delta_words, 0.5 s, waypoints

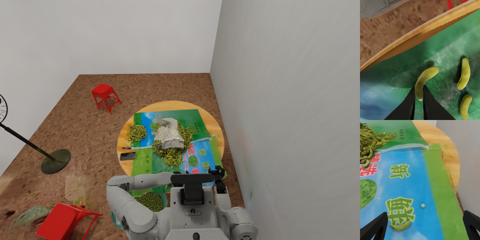R 302 1243 500, 1 39 92, 100 -4 1, 89. L -18 1352 394, 3 100 4, -92 1 40, 9. Camera 1370, 0 76 64, 100 0 0

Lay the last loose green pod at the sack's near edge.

R close 1 L right 2 down 1 away 8 tipaway 1 ccw 1 open 11
